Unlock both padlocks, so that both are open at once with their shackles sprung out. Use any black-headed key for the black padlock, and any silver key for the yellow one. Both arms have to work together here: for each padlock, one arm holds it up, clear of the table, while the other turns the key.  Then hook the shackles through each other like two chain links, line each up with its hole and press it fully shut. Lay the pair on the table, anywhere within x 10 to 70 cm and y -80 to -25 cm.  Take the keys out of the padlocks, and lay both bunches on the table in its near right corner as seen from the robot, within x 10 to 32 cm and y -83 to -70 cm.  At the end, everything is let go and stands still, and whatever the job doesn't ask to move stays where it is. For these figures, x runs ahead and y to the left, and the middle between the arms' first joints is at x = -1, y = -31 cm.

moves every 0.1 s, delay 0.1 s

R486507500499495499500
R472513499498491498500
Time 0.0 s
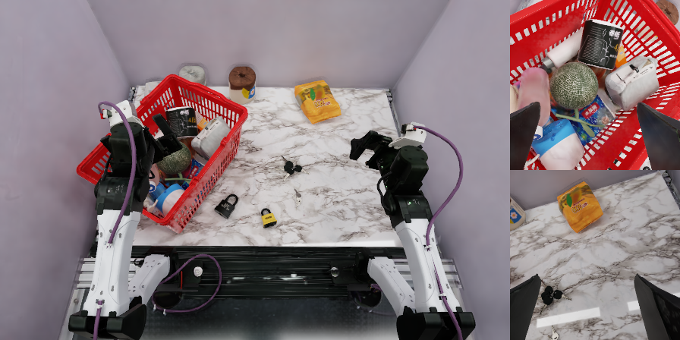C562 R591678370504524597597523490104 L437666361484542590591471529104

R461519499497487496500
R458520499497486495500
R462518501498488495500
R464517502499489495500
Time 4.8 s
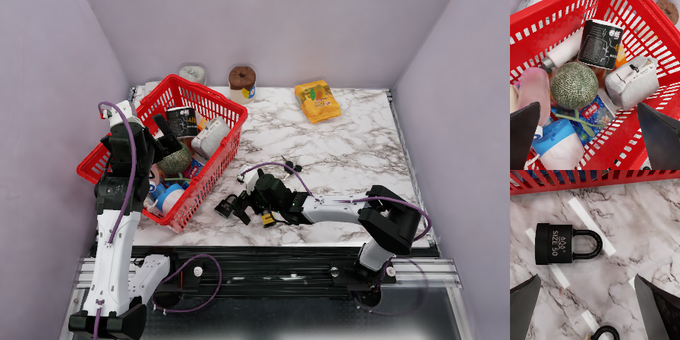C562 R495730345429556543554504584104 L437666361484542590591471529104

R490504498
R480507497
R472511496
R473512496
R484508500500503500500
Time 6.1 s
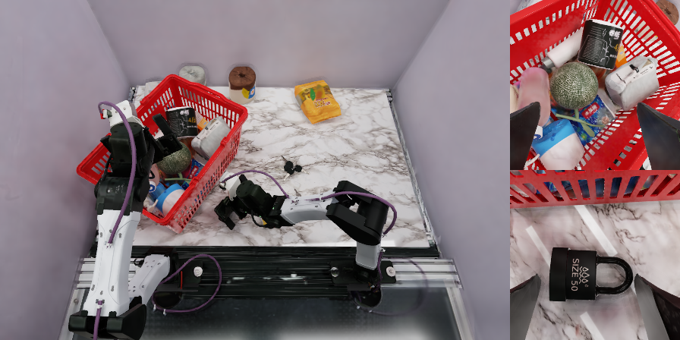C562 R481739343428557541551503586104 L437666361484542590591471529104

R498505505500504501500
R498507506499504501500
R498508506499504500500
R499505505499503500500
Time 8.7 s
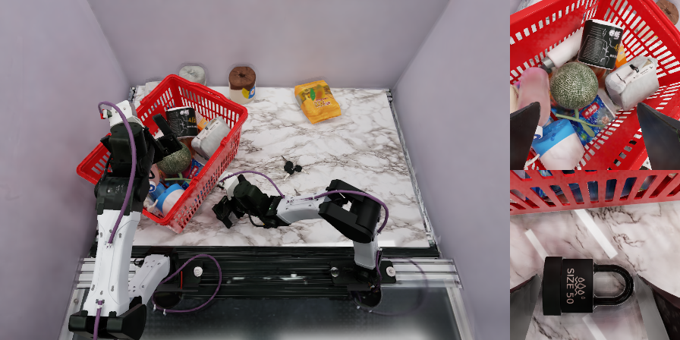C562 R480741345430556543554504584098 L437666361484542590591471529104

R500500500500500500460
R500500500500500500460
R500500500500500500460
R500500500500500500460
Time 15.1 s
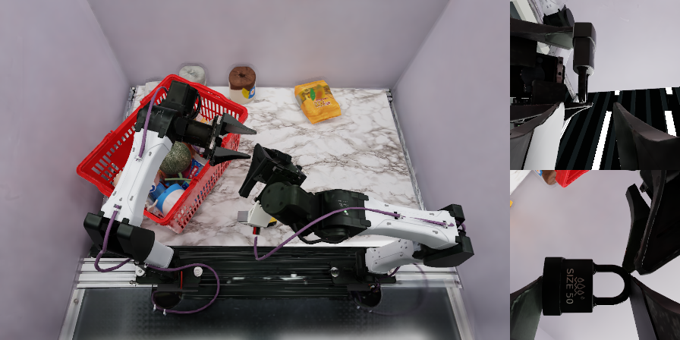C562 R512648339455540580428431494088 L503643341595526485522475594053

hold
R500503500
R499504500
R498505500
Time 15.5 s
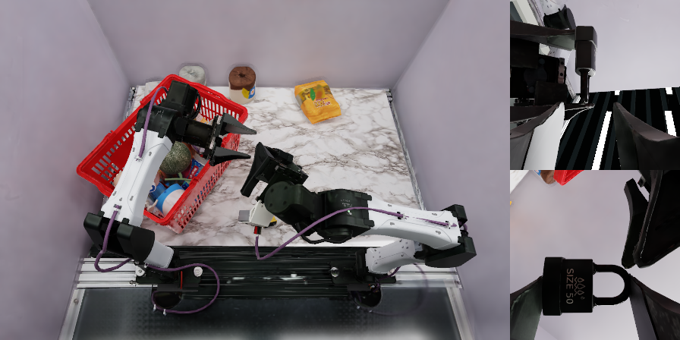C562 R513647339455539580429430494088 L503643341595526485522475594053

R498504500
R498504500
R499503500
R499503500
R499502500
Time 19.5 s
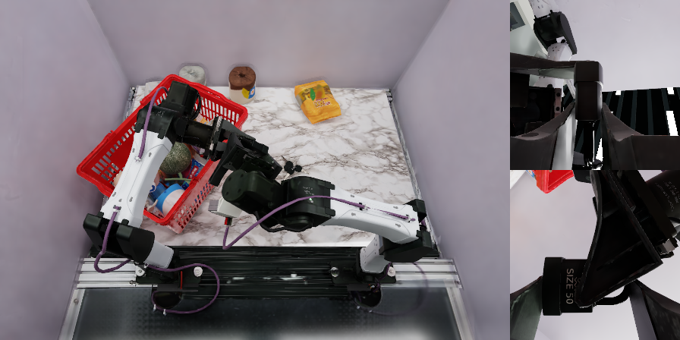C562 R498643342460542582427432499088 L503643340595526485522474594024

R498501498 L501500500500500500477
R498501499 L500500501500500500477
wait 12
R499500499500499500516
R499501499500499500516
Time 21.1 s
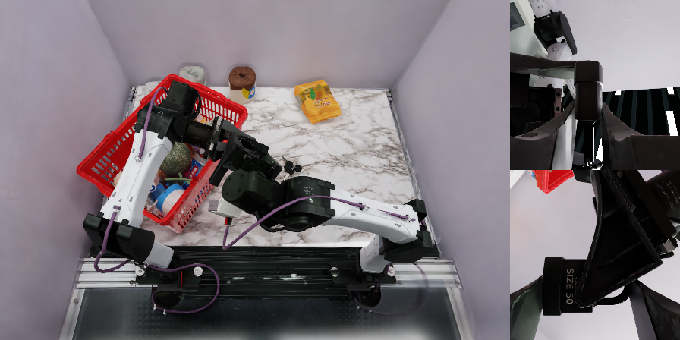C562 R498643342460542582427432499088 L503643340595526485522474594024

R499500499500499500515
R501502499 L500497499
R502504500 L500496498
R502504500 L500496498
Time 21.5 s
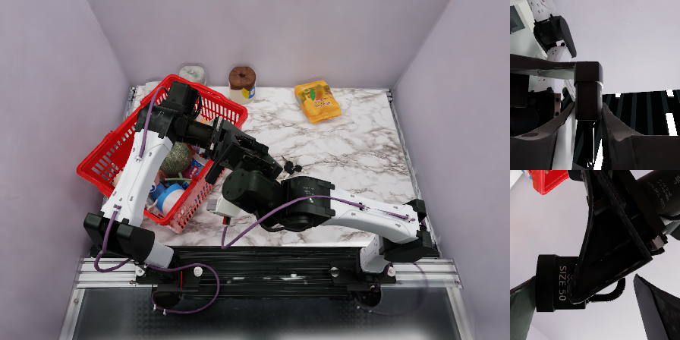C562 R497642342458541581428430498103 L503644341595528486522474594024

R502503500 L500496498
R507498489 L500496498
R513493479 L500496498
R518488471 L500496498
R524480467 L500496498
R536490484497508503465 L499500502506500501490
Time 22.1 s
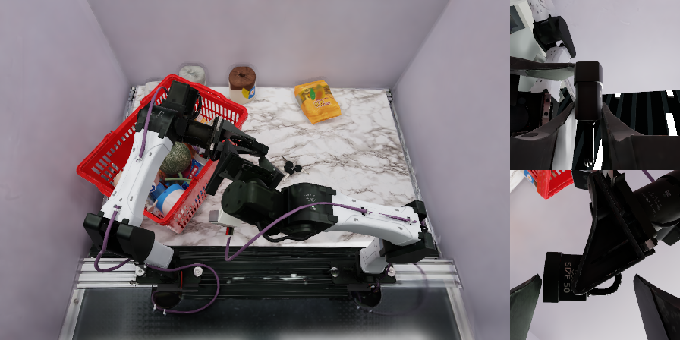C562 R498642334456543579426433495103 L503644341595528486522475594024

R544505501493514504465 L498503505511500504490
R542515511493515502476 L498504506513500505490
R542523518492517502474 L497508508515499507490
R539528521491517502475 L496512508516498509490
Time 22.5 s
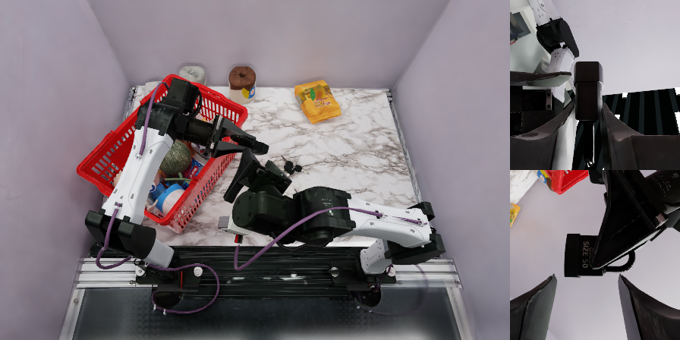C562 R506643333461547579428431505061 L503644342594530486524466591024

R538533524489517503482 L496514510517497511490
R529524518491513503500 L496511509514497509490
R527525516490512504500 L496512510514497509490
R529527516489513504500 L495511510515497509490
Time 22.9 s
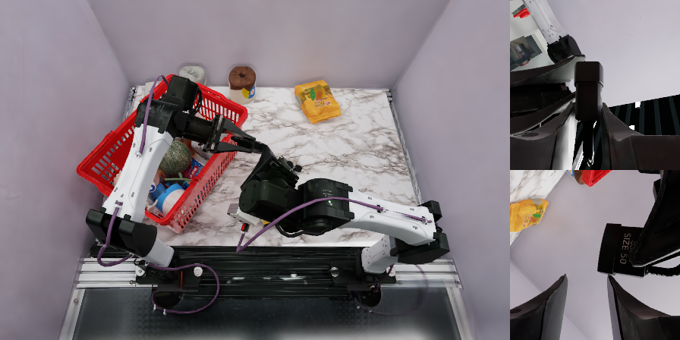C562 R514650339470552580430431519044 L503646343593537491525458587024

R532533519488514504500 L494511512518497510490
R533535521487515504500 L494512514520497511490
R531536520486515505500 L494513516521497512490
R527533518487514506500 L494513517521497512490
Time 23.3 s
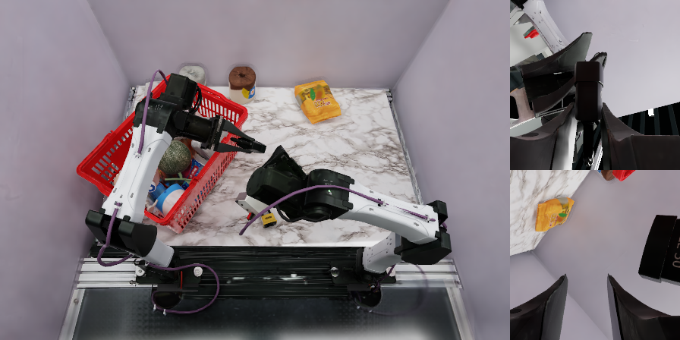C562 R524661347481562576436433537044 L502649345590544497528447580024

R524534518487515507500 L494513518522497512490
R523535517487515507500 L493513519523497512490
R520532516488515507500 L494511519522497511490
R520533516487515507500 L494510520524497512490
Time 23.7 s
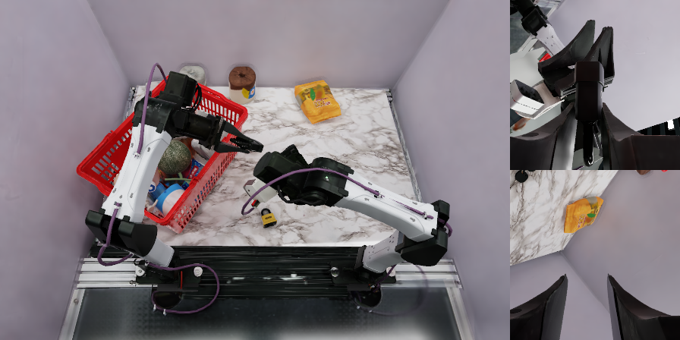C562 R531670352488569571443437552044 L501652347586551504532440573024

R519535517487516508500 L493509520525497512490
R517534515488515507500 L493507519524497511490
R516538516487516506500 L492506520526497512490
R513541517486516506500 L492505521528497512490
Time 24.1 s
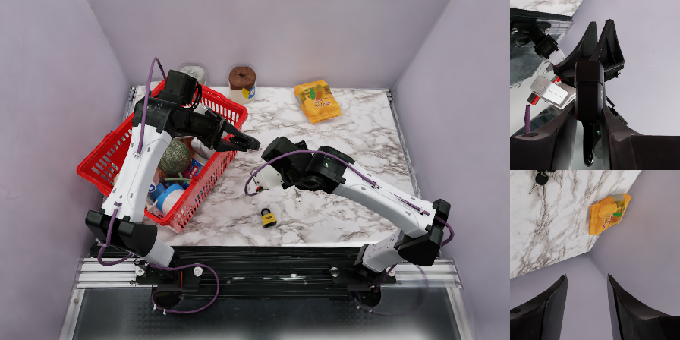C562 R538679358494577564457440568044 L499656352581558514538432563024

R510538515487514504500 L493503518526497511490
R511543515486516504500 L492502518527497512490
R510545514485517505500 L491503518528497513490
R509538512487515504500 L491502515525497511490
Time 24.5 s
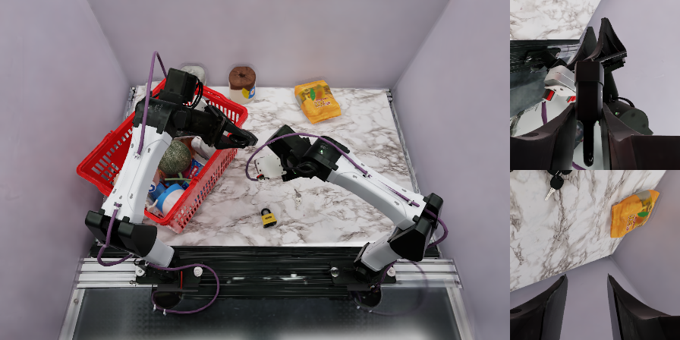C562 R541687363499583556468446578044 L498658356576561523543426552024

R510541513486516504500 L490503518526496512490
R509543513485517505500 L489503520528496513490
R507535510488515504500 L491502519525496512490
R507537512486517505500 L489501521527496513490
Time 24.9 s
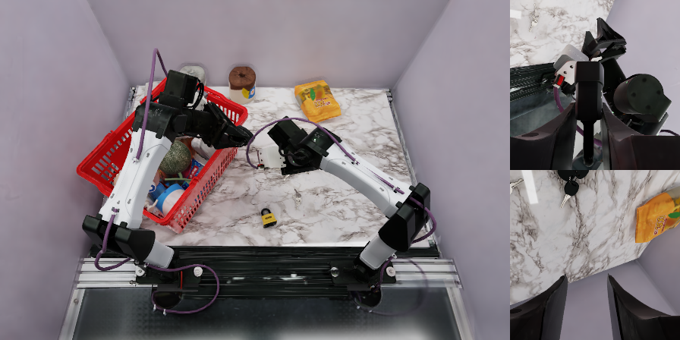C562 R546700369504590544484457589044 L496661359569563534551423538024

R505537513486519506500 L488500524529495513490
R504540515484522507500 L486500526532495515490
R506542517483524507500 L485498528534495516490
R503543513483524507500 L484495530536494517490
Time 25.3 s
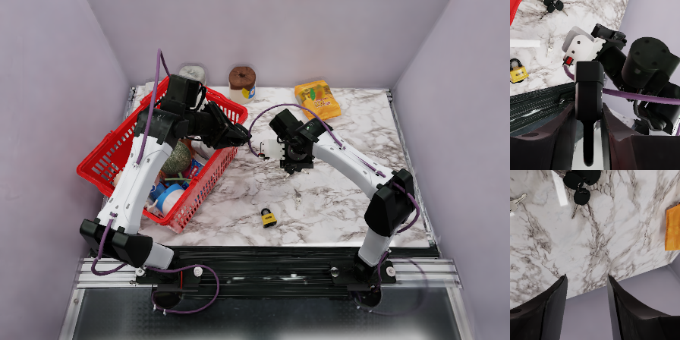C562 R547709374506594533500467594044 L495663362563564543559424526024

R501541509482524507500 L484493532537494517490
R500528502486518505500 L486490528530493512490
R499525501487517504500 L486487528529493511490
R500522499487516504500 L486485528528493510490
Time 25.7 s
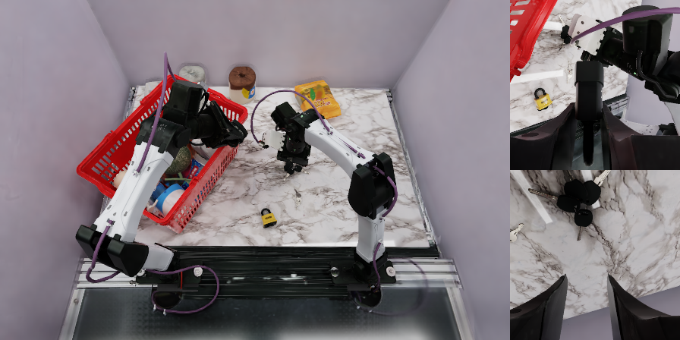C562 R547722379505598519521480596044 L492666366555561557570429510024

R499522501487516504500 L486486526528493510490
R502519498489513502500 L488484522524494508490
R504518495489512501500 L489482520522494507490
R502514494490511501500 L489480520521493505490
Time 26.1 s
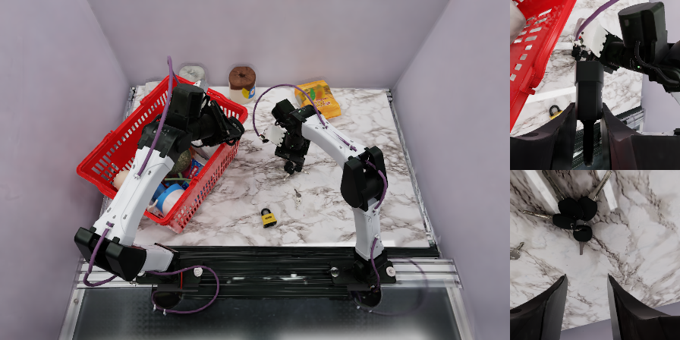C562 R547727382503599512532488594044 L490668370550558564575434501024

R501512496490510501500 L490481518520493505490
R503513497491510500500 L490482517519493504490
R504513495490509500500 L490481516519494504490
R504513494490509500500 L490481516519494503490
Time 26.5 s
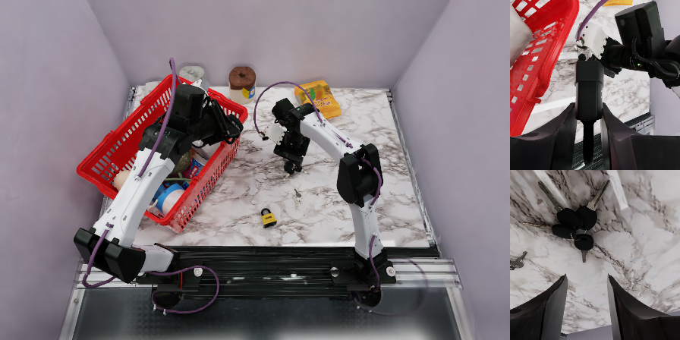C562 R546730383501600508537492592044 L490668371548556568578437498024

R503512494491509500500 L490480516519493503490
R504510494491508499500 L491479515518493503490
R505507492492507499500 L492478514516493502490
R504505492493505499500 L492478513515494501490
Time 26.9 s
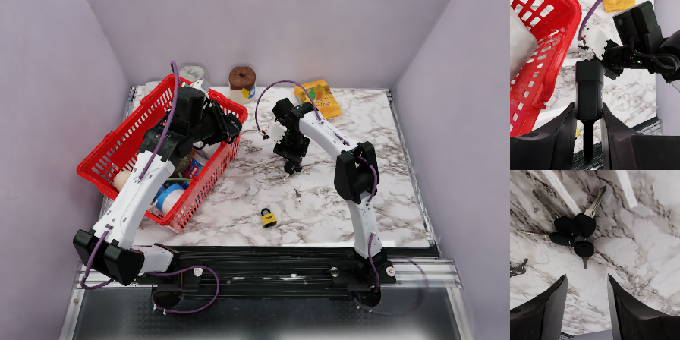C562 R545733384500600504542496591044 L489669372546554571580440494024

R505504491494504499500 L492479512514494500490
R505503491494504498500 L492479512513494500490
R505503491494504498500 L492480511512494499490
R505503493495503498500 L494483511510495499490
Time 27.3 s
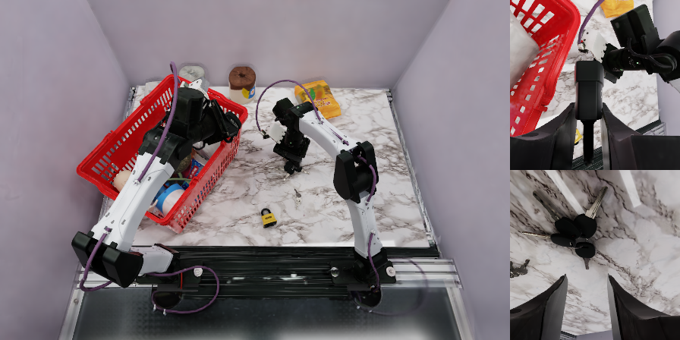C562 R545733383500600503544498590044 L488667373545551573580441492024

R503503495496502499500 L497489510507496499490
R502501497 L499495508504497500490
L500500505
L501502502
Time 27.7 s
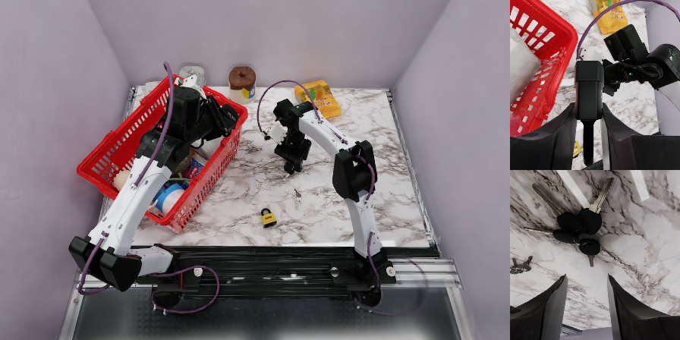C562 R547734382501600498546501589044 L487662375542544579580441491024

L502503500
L502503500
L502503500
L501503500
L501503500
L501503500
L501503500
L501503500
L501503500
L500503500
L500502500
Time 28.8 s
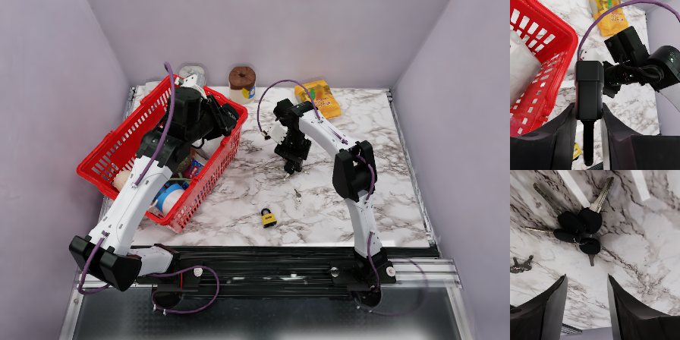C562 R547733382501600498546501589044 L487663375542544579580441491024

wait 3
R500503501
R500506501
R500507501
R501510500
